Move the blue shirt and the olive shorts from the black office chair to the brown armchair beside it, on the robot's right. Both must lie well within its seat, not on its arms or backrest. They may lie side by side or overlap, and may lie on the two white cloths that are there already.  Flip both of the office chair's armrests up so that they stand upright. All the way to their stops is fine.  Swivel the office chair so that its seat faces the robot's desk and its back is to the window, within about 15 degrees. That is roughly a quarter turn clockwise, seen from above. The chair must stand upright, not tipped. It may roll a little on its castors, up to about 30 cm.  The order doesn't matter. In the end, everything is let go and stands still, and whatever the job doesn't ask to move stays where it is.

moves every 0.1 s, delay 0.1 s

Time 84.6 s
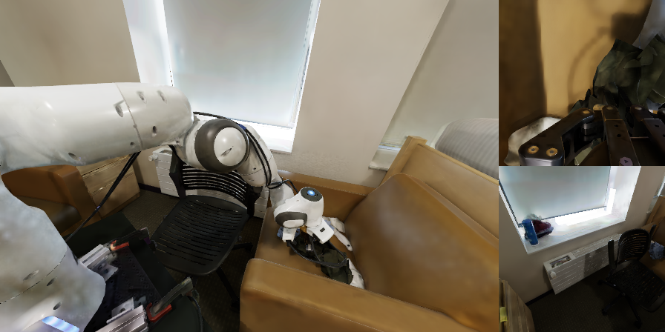C529 R581670370524596511520484597009e479537336

R502495498
R503496498
R504497499
R504498500
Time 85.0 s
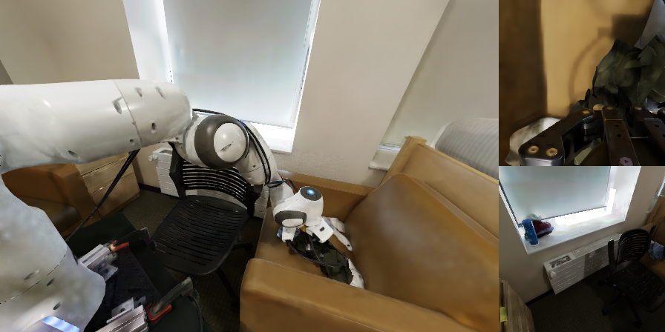C529 R580669369524596511520484597009e479536337

R504498500
R503499500
R503499501
R502499501
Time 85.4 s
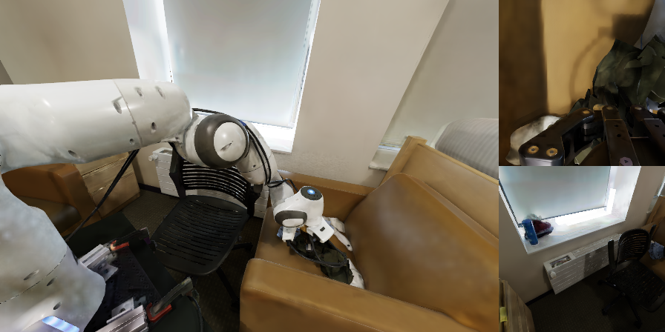C529 R581668369524596511520484597009e479535337

R502500501
R502500502
R501500502
R501500502
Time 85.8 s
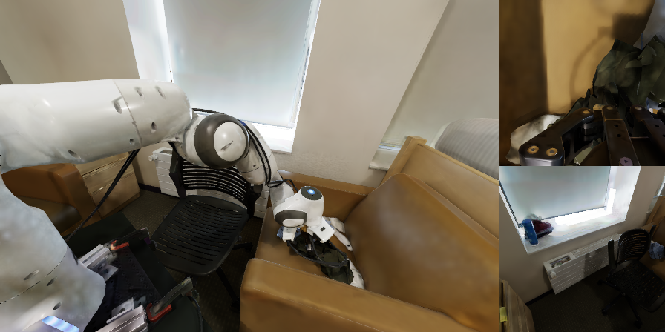C529 R581668369525596510520485597009e479535337

hold
hold
hold
hold
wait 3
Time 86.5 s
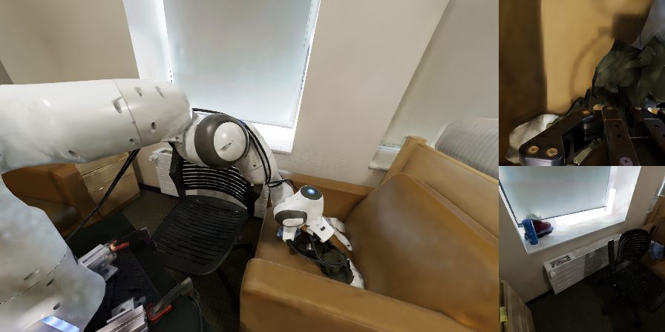C529 R581668369525596511520484597009e479535337

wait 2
R500500500500500500533
R500500499500500500533
R498475499498493502532
R497451498496485503523
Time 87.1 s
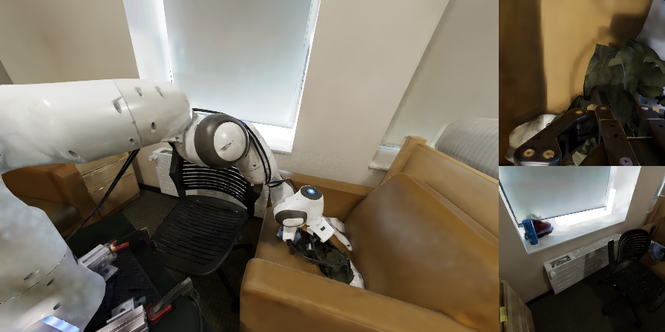C529 R581668369525596511520484597024e479534337

R487429494494478505540
R475416488492474508540
R471434487493480508540
R461435483493479509540
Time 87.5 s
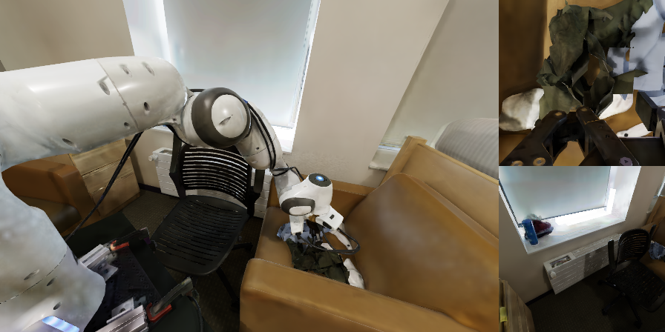C529 R583649370522597511502488599058e478520337

R454436480492477509531
R450429477490473509521
R458444481492479507512
R456439481493478508500
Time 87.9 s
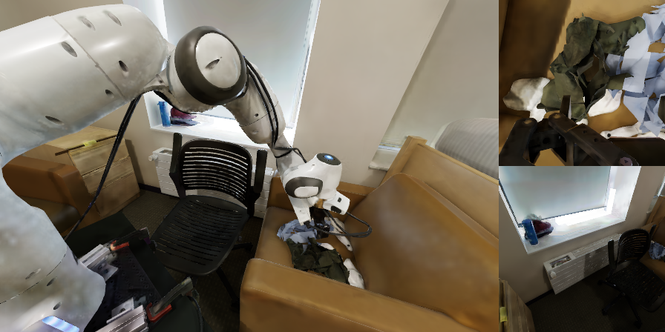C529 R577635367516598509486494599087e475503337

R454436479493476508500
R452428477492473508500
R460443481494479507500
R467462486496486505500
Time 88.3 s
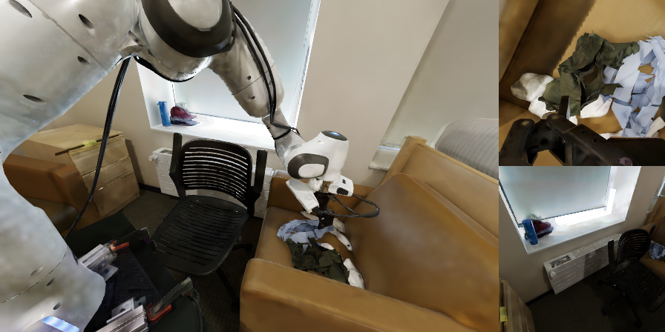C529 R570618363510599505467498595089e470488335

R475482489497491504500
R480495490497493503500
R485499492497494502500
R488497494497494502500
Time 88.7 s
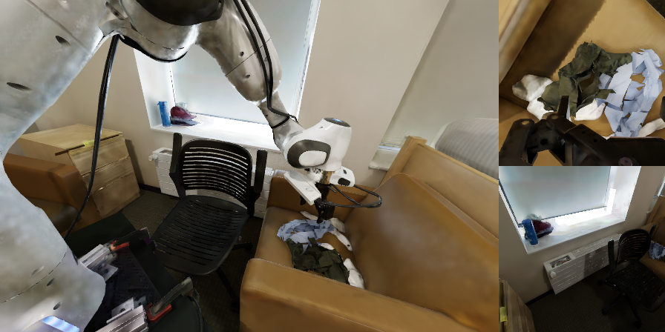C529 R565611361507600504462499593089e466480333

R491495496498495501500
R494493498499497501500
R497494499
R499497499
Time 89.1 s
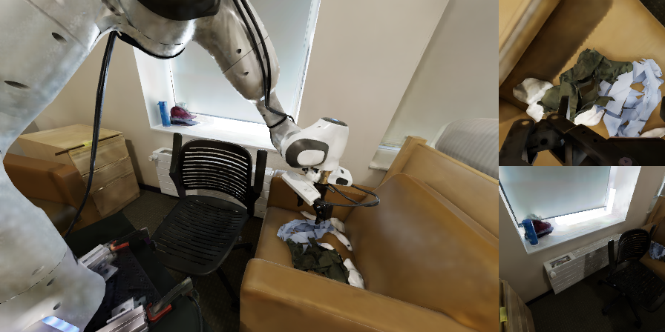C529 R563611360505600502458500591089e465479332

hold
hold
R501502501
R502502501
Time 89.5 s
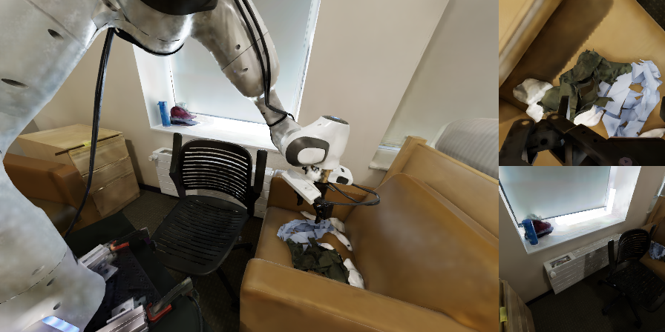C529 R562610360505600502458500591089e465478332

R502502501
R502502501
R502502501
R502502501
R502502501
R502502501
R502502501
R502502501
R502502501
R502501501
R502501502
R502500502
hold
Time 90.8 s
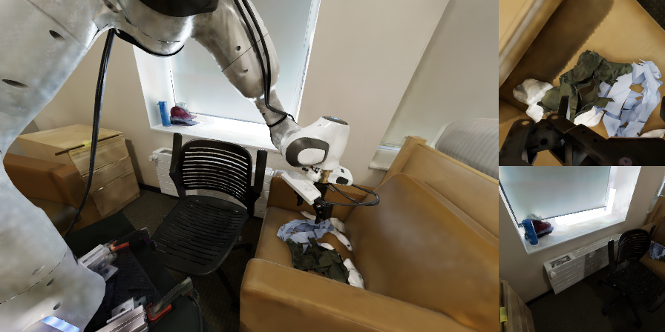C529 R562610360505600502458500591089e465479332

hold
hold
